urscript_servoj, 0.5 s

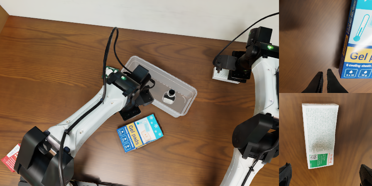R joints -8 143 135 -64 5 -94, 551 -342 93, 28 -14 -95, 95 -8 29, 74. L joints -29 111 86 -67 1 26, 311 80 98, -3 2 -100, -82 -57 2, 3. Camera 156 13 777, 33 4 -94, 13 -99 1
servoj([-0.1347, 2.5039, 2.3621, -1.1203, 0.0915, -1.6459]) # right
rq_move(45) # right
servoj([-0.5076, 1.9338, 1.4948, -1.1756, 0.0166, 0.4531]) # left
rq_move(246) # left

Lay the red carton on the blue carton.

rq_move(43) # right
servoj([-0.2697, 1.5859, 1.0883, -1.0999, 0.0223, -0.1717]) # left
rq_move(186) # left
